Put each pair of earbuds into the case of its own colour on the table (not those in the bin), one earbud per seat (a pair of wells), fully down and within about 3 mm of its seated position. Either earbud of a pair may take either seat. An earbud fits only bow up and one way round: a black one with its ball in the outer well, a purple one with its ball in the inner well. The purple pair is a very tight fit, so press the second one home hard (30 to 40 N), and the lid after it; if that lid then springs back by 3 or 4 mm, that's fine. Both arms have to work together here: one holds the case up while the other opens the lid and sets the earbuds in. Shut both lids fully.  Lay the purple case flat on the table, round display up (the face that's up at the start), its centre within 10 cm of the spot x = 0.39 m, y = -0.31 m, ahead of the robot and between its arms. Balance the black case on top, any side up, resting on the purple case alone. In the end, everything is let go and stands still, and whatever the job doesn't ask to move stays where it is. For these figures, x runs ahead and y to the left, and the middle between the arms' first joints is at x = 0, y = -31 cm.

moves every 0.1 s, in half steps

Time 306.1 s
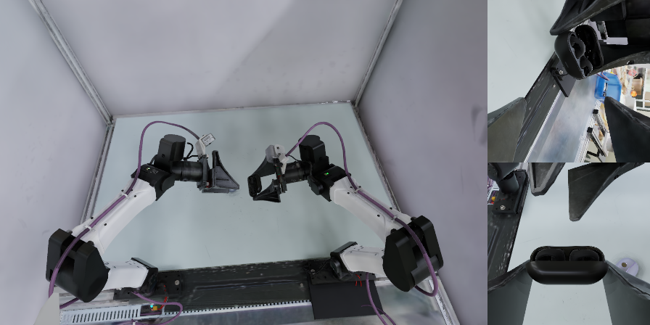C557 R501682348402518490489501599068 L488679348591539515542414471080

L518504501449484514500
L522500500451486512500
L522500500455488510500
L520498502461490509500
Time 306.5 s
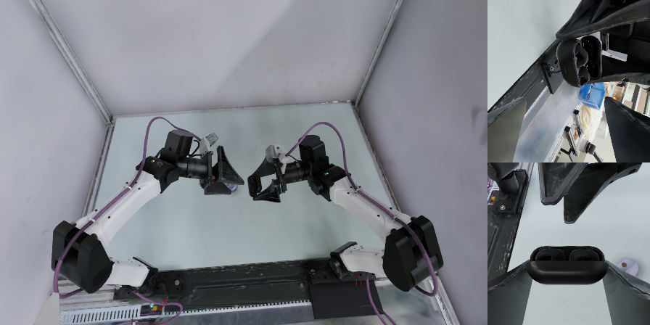C557 R501682348402518490489501599068 L491678349587547513548413492080

L518502499467492507500
L520502500471494508500
L522504498475494506500
L522502500480496504500
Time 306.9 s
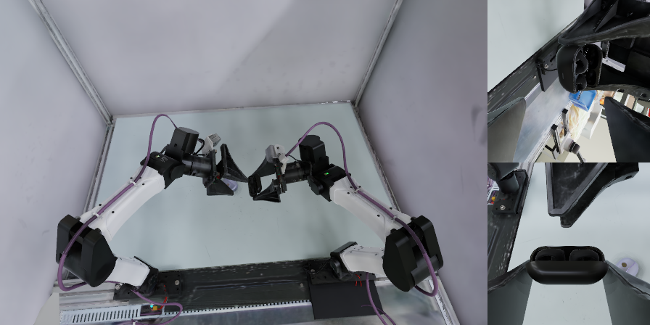C557 R501682348402518490489501599068 L493679349585551512551414503080

L516502499484498503500
L510500499488500501500
L508498501492500499500
L508498499494502500500
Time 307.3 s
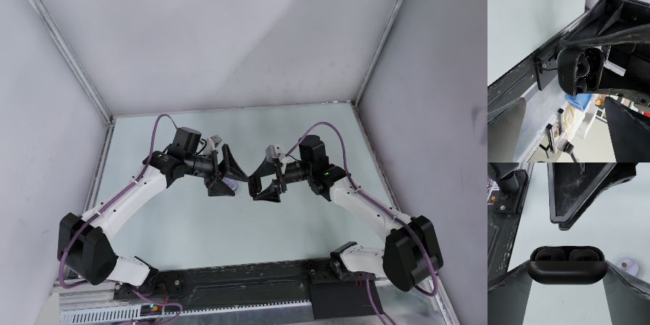C557 R501682348402518490489501599068 L494679349584552511552415507080

L508498499
L506498498
L504498496
L502498496
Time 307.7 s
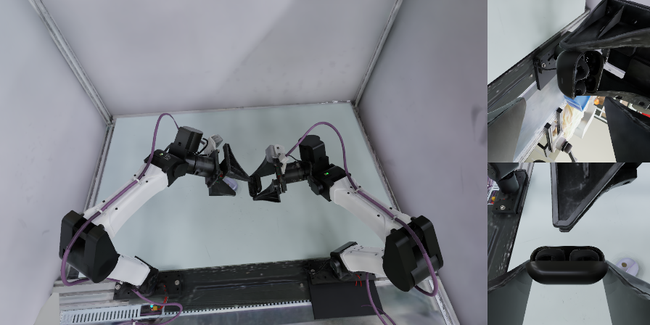C557 R501682348402518490489501599068 L494679349584553510552415509080

L502496496
L502498496
hold
hold
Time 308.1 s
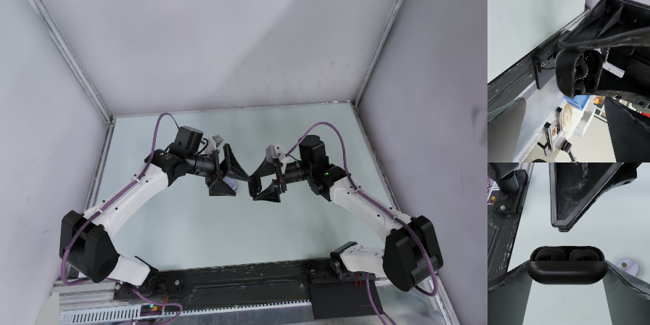C557 R501682348402518490489501599068 L494679349584553510552415509080

hold
hold
L512502501
L524502502
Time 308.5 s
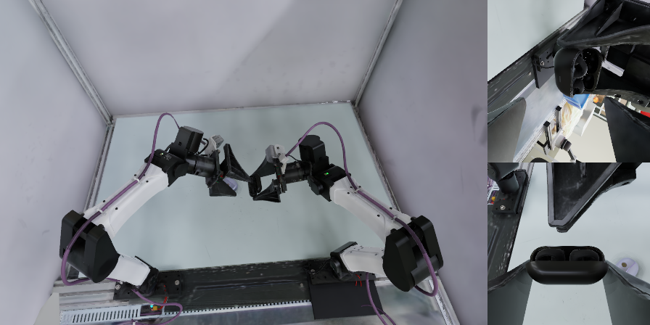C557 R501682348402518490489501599068 L495679348585553509552415509080

L534504505
L539502511
L535500519506494500500
L528502522508492501500
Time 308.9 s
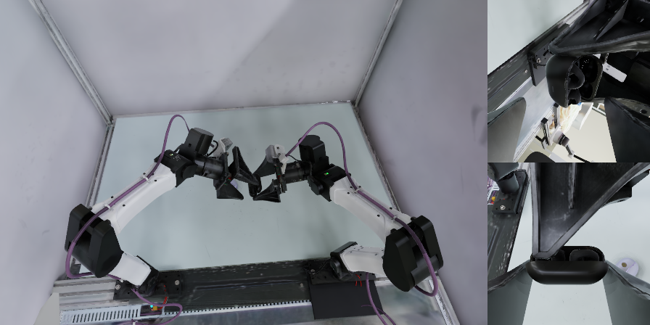C557 R501682348402518490489501599068 L501680347585553505552415510080

L524506524508492501500
L524508524508492501500
L520512524508492501500
L516514521508492501500
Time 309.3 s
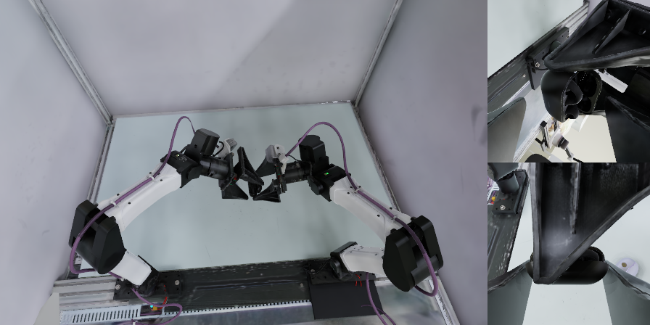C557 R501682348402518490489501599068 L504682348585553505552415510080

L510514521508492501500
L509520519508494501500
L507528517506494502500
L507534513504494502500
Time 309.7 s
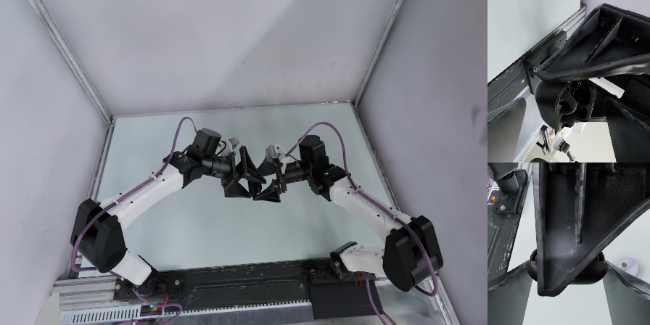C557 R501682348402518490489501599068 L506682349586551507551414508080

L503530510502494504500
L501524510502494504500
L499518512504494504500
L499516512504494504500
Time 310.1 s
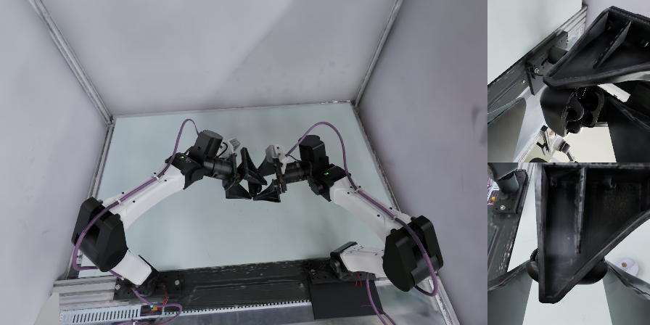C557 R501682348402518490489501599068 L506684349585552506551414509080

L497516512504494502500
L497516512504494502500
L497514510504494502500
L497510508
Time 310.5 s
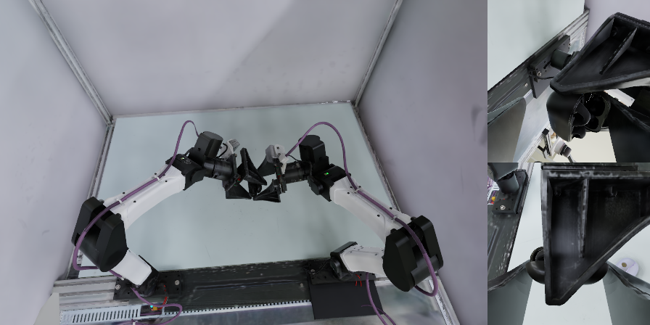C557 R501682348402518490489501599068 L506685350585552509552415508080

L500504504
hold
hold
hold
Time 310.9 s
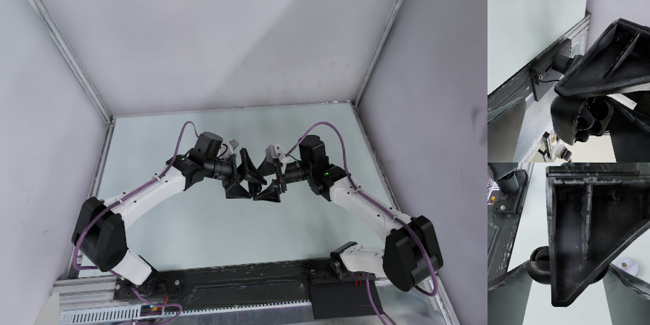C557 R501682348402518490489501599068 L506686350584553510552415509080

L500496498
hold
L500498498
L498498498
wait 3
L492498497
L484498497
L478496496
L475494492
L469496491
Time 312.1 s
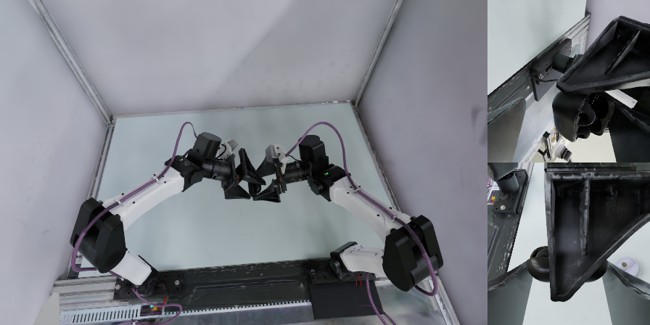C557 R501682348402519489489501599068 L505686350585552511552415509080

L467496491
L469498491
L473498492
L475498492
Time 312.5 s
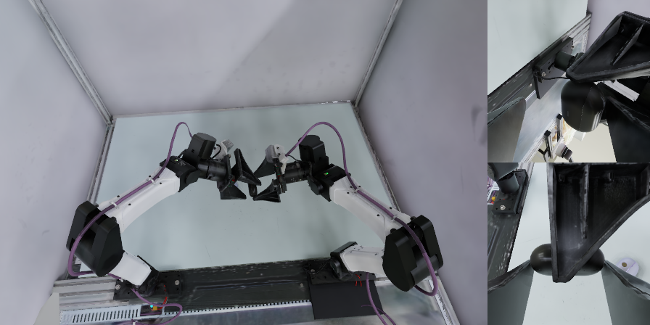C557 R501682348402519489489501599068 L502686350584553511552415509080

L477492492
L475490492
L475488492
L479488490501504488500
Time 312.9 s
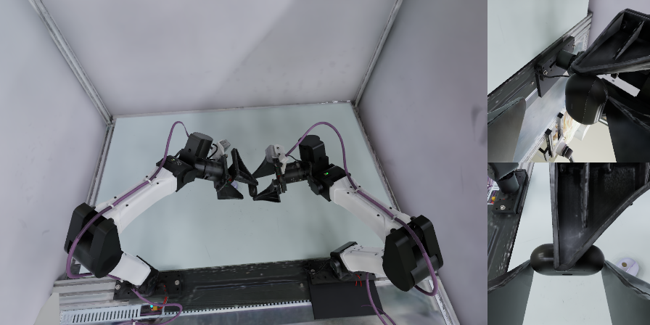C557 R501682348402519489489501599068 L499686350584553511552415509080

L481488490502504476500
L495486494505504460500
L508480501506502452500
L515476507506502450500
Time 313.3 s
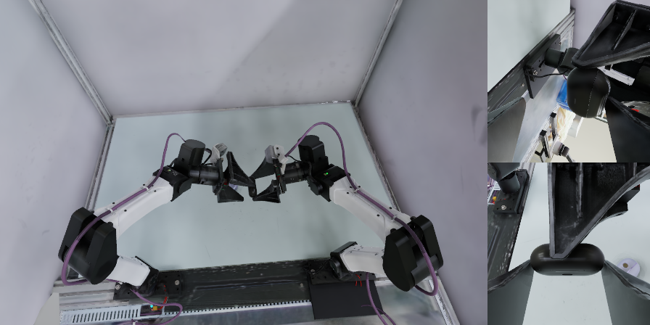C557 R501682348402519489489501599068 L499686349592538511537408507081

L519474510506502452500
L519470512508502456500
L521466516508502456500
L521464516510502457500
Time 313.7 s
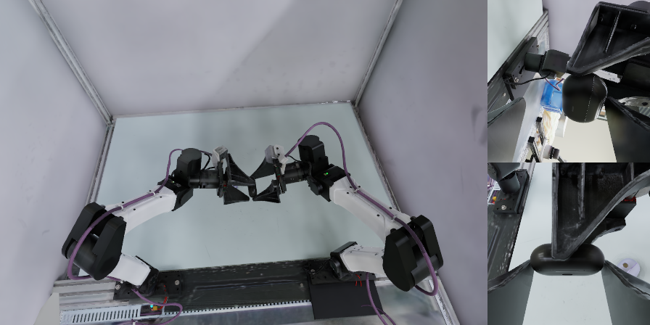C557 R501682348402519489489501599068 L502686349597520512519402507081

L521466512510502455500
L513468509509502467500
L508470505510502477500
L504468500509502485500
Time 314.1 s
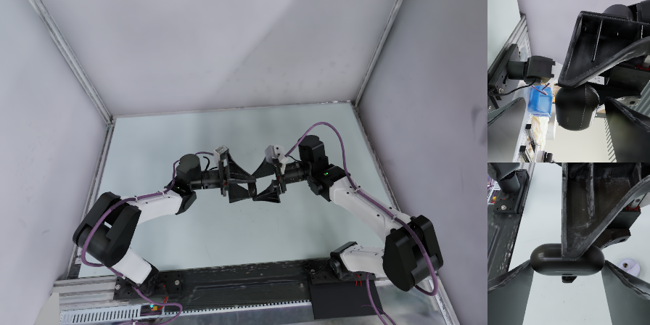C557 R501682348402519489489501599068 L503684351599506513505400506081

L502478500507502491500
L502490500502502494500
hold
hold
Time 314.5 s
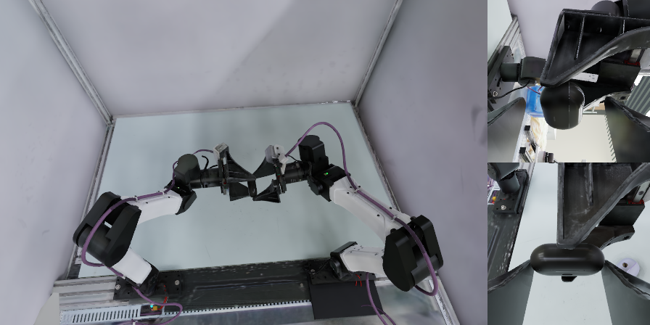C557 R501682348402519489489501599068 L504681351599502512502400503081

L502504500
L502506500
hold
hold
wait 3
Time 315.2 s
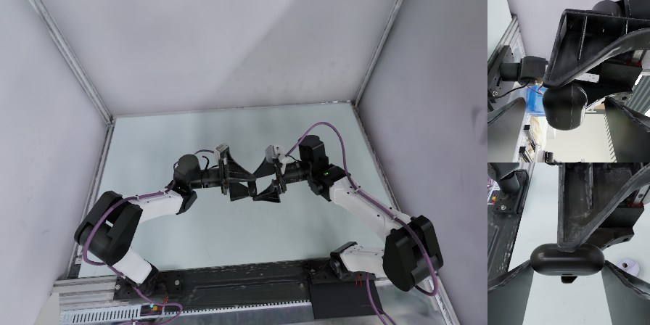C557 R501682348402518489489501599068 L504681351599502512502400503081

L500500498502500500477
L500500496504500498477
L500500496504500498483
hold
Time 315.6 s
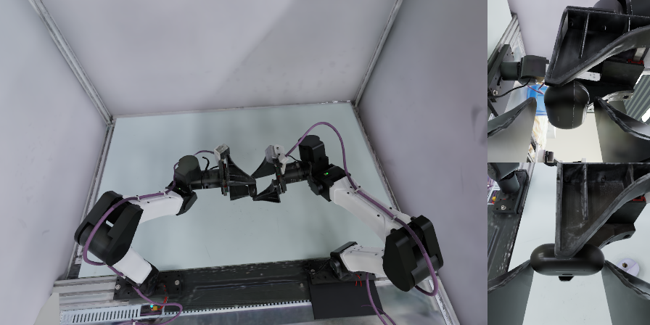C557 R501682348402518489489501599068 L504682350599502512502400503058

L500496500504500498460
L500498500502500498460
L500498500502500500460
L500498500502500500462
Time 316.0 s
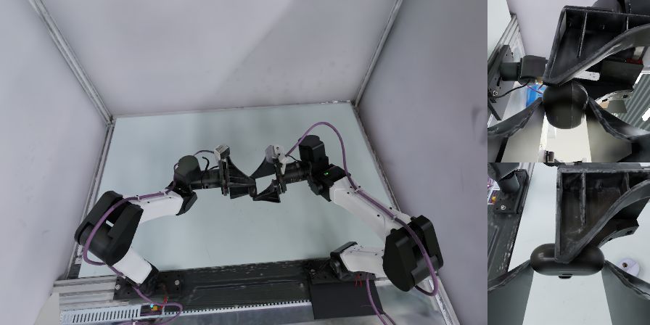C557 R501682348402519489489501599068 L504681350599501512501400502040

L498498500502500500462
L500498500502500500462
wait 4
R500500500500500500518
R500500500500500500518
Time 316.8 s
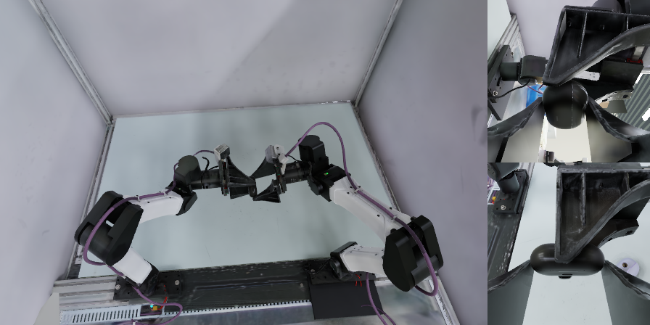C557 R501682348402518489489501599075 L504682350599501512501400502040

R500500500500500500517
hold
hold
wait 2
R522498502 L484502501496500502490
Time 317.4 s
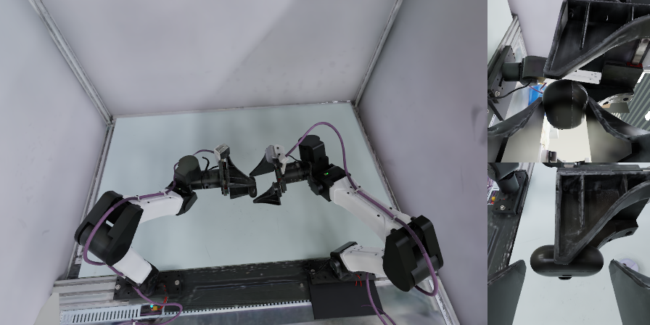C557 R501681348402518489489500599084 L504682350599502512502400501040

R544494504 L470508500492500501490
R562490505 L459520505479494508490
R566486497 L451528510467488513490
R543490489498492500500 L453530514458482519490
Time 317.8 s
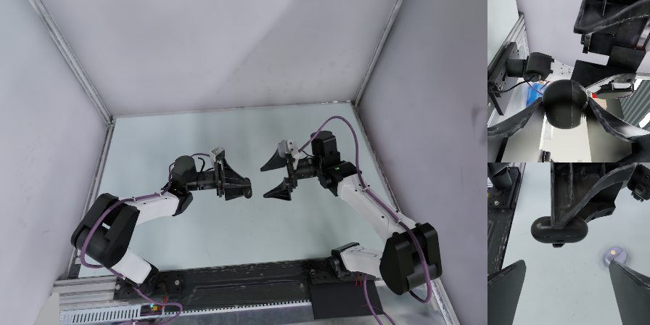C557 R510679352402518494494499600084 L499685351599507514506401509040

R524498480496490500500 L455534516452480520490
R506506476494488500500 L458540521450476524490
R501504482494492500500 L458546527448472526490
R499500488496494500500 L459544533448468528490
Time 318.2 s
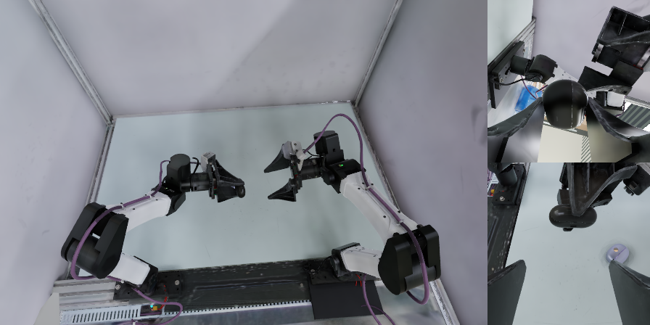C557 R512680350402519491491499600084 L494690353596521521514406531040

R499500492496496500500 L461536537450466528490
R498500494496496500500 L465526539454466528490
R498500496 L467520541458466529490
L469522540457466531490
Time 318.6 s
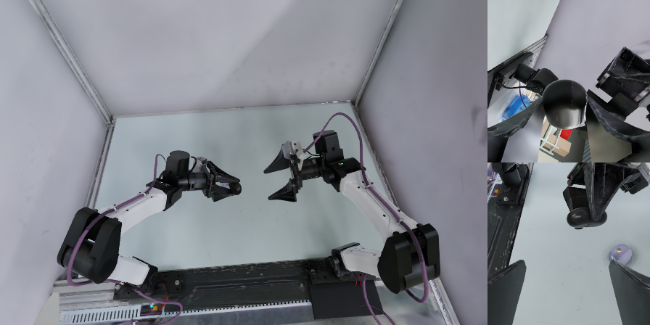C557 R512679350402519490489500599084 L490694358588539527521417552040

L467524537457466531490
L467524535457466533490
L467526533457466535490
L467530533457466537490
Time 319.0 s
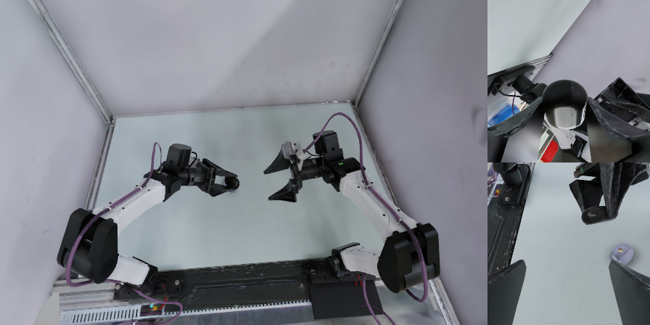C557 R512680350402519489489501599084 L487695362577556531524430567040

L469536532457466537490
L470544528455466538490
L468546525455468540490
L470542524457468541490
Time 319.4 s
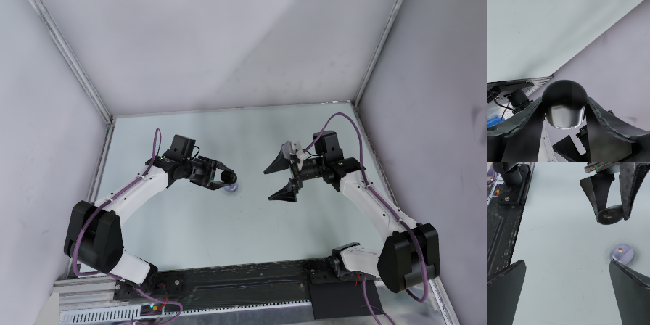C557 R512680350402519489489501599084 L483698368562573530524446581040

L472542520456470543490
L471544514458470545490
L469544512458470545490
L467548509458470547490
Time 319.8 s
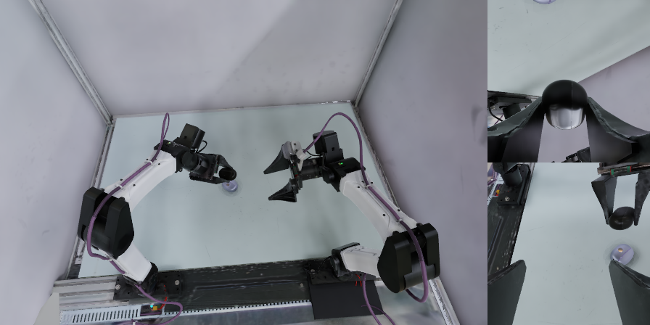C557 R512680350402519489489501599084 L481702372544587523523464590040

L465548507458470547490
L467550507460472549490
L469548506462474549490
L477550510466474545490
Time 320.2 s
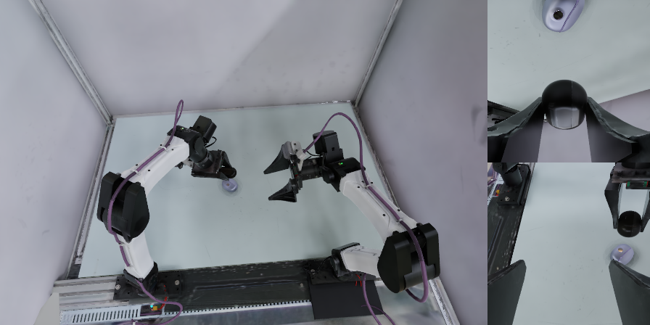C557 R512680350402519489489501599084 L481706376525596513519482597040

L483550515468476544490
L485554515471476540490
L487554511473480536490
L484552505477482534490
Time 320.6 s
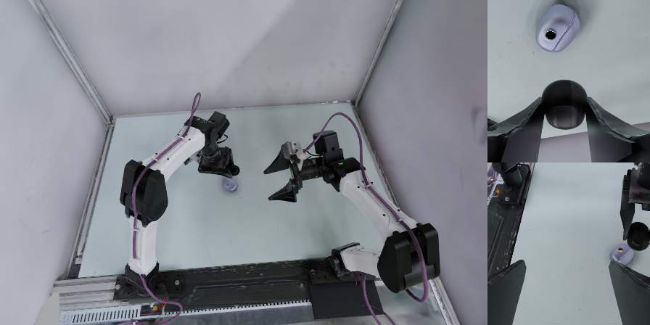C557 R512680350402519489489501599084 L482713382511599505513493599040

L480536494482486527490
L479530490486488521490
L477528486489490515490
L479528488491492513490
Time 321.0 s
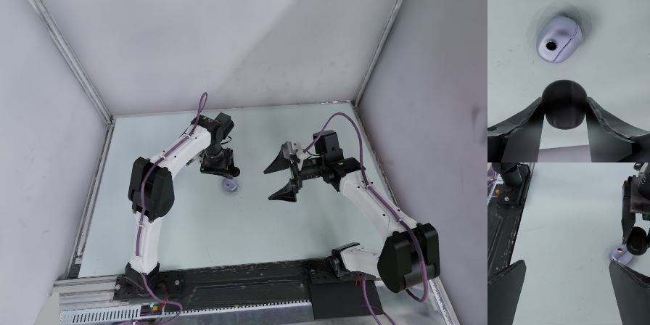C557 R512680350402518489489501599084 L482716382505600502510497599040

L483534491491494511490
L483540491491494511490
L483546491491494513490
L483548491491494513490
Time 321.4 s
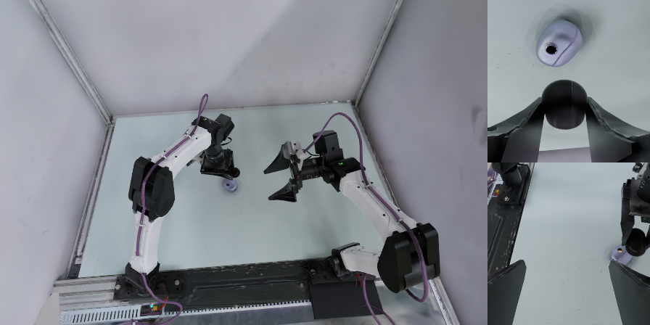C557 R512680350402518489489501599084 L482718382504600502510498599040

L483540491491494511490
L483532489491494511490
L485526489491494509490
L485524489491494509490
L485526489491496511490
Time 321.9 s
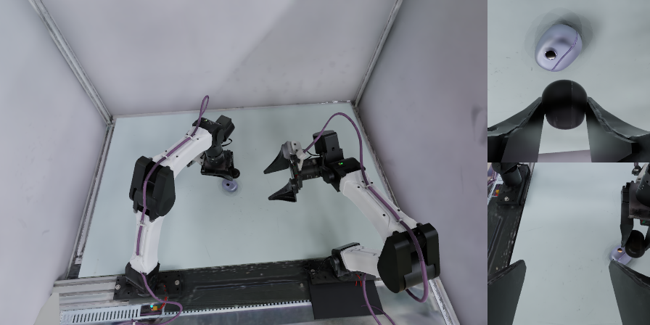C557 R512680350402518489489501599084 L482719383504600502509498600040

L485526489491496511490
L485522489491496509490
L487514489493498507490
L491504489496498504490
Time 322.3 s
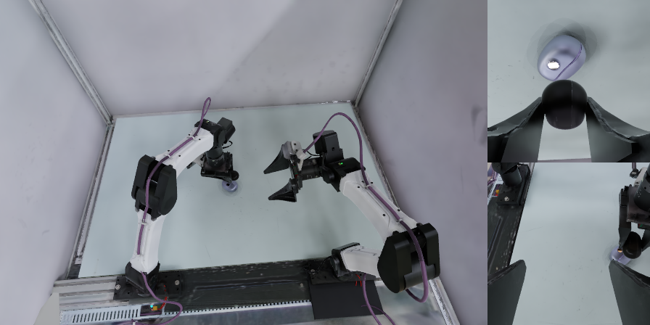C557 R512680350402518489489501599084 L481722382500600499508501600040

L493500491
L497498494
L498496498
L500494500
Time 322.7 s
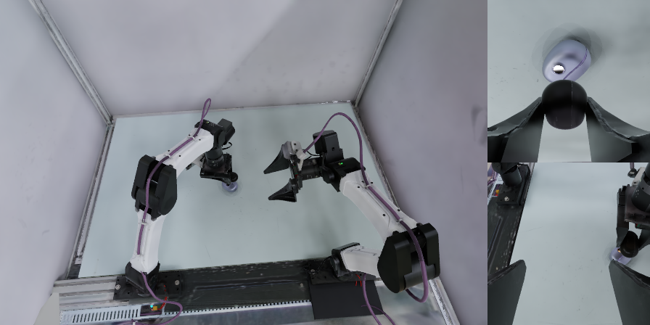C557 R512680350402518489489501599084 L480723381499600497507503600040

L500494502
L500494502
L500494502
L502494502
L500494502
L500494502
L500494502
L502508500
L504518500
L504518500
L505518506
L509516511
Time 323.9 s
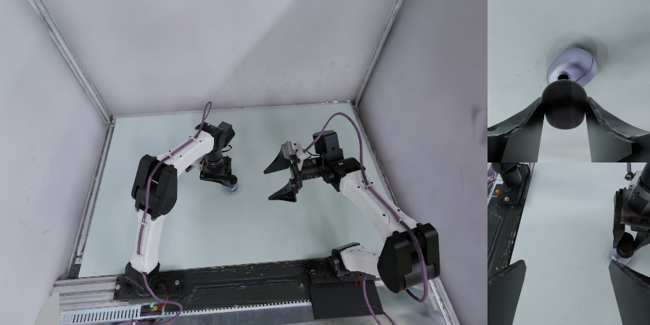C557 R512680350402518489489501599084 L479726380498600496507504600040

L507518511
L507512511
L507514511
L507518509
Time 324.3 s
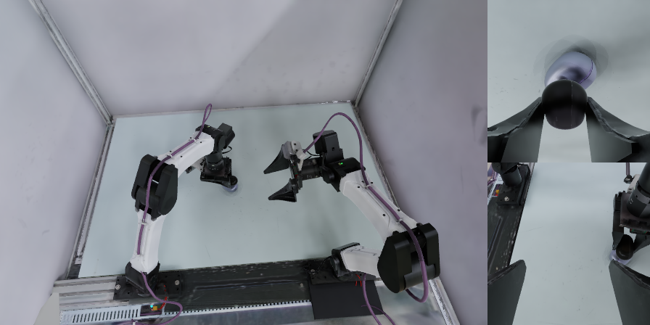C557 R512680350402518489489501599084 L479728380499600497507503600040

L507518509
L505518508
L507514509
L505512506
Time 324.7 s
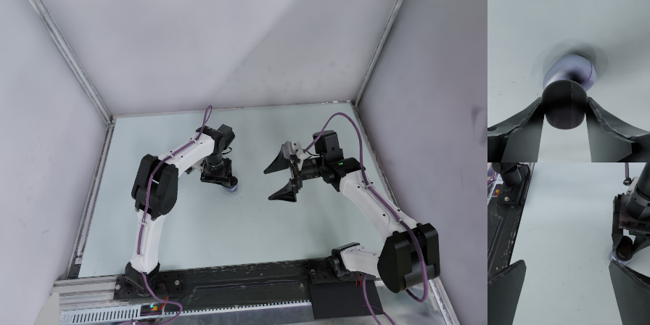C557 R512680350402518489489501599084 L479729380499600497507503600040

L505510506
L505510506
L505508506
L505508506
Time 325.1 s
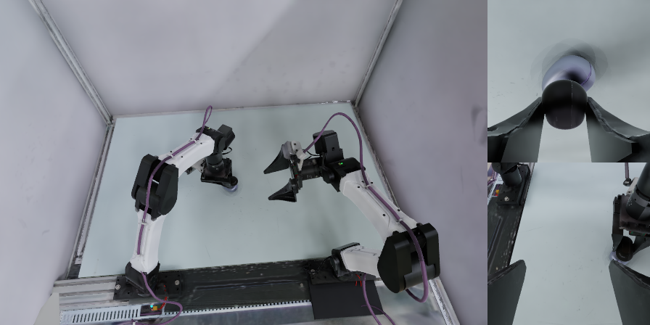C557 R512680350402518489489501599084 L480729381499600498507502600040

L506508504
L504508502
L502508500
L500508498
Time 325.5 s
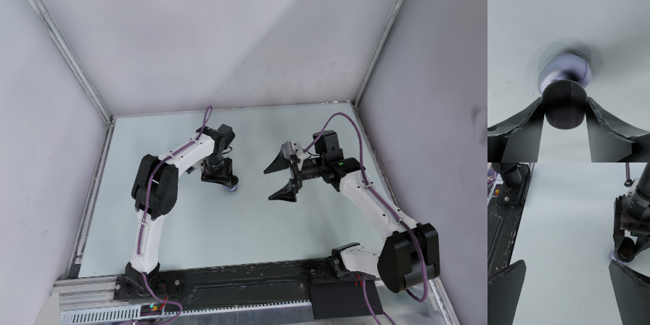C557 R512680350402518489489501599084 L480729381500600499507501600040

L500508498
L500508496
L500506498
hold
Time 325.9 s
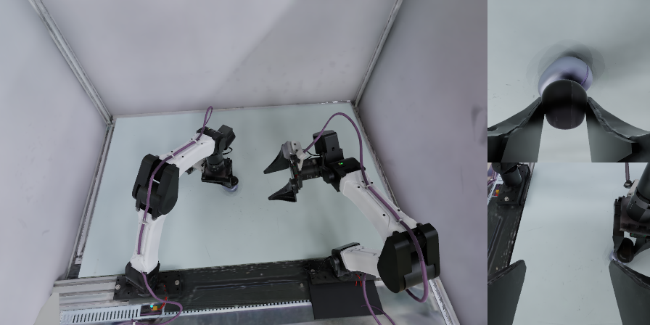C557 R512680350402518489489501599084 L480730381500600498507502600040

hold
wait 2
L500498498498500502521
L500498498498500502521
L500498498498500502520
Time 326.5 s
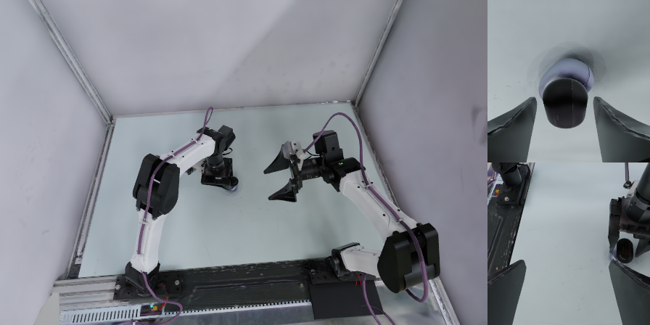C557 R512680350402518489489501599084 L480731381499600497507503600059

L502496500
L502492502
L502494502
L502496502
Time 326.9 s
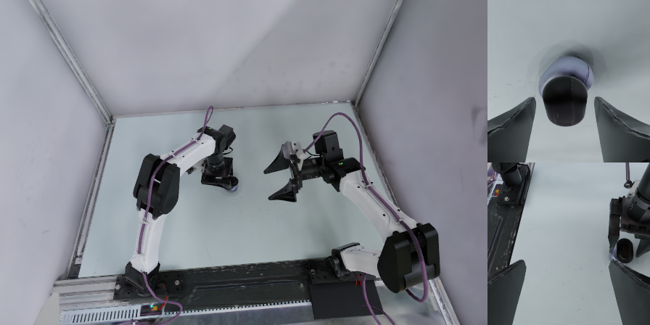C557 R512680350402518489489501599084 L480730381499600497507503600060

L500488500
L500478500
L500456500
L498440500
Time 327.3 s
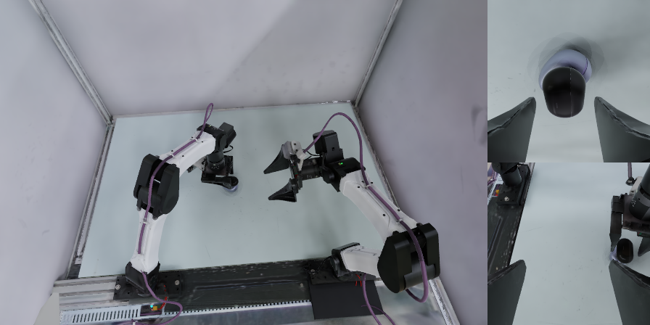C557 R512680350402518489489501599084 L481727382499600498508503600060

L496424498
L495418494
L491442489
L491468487
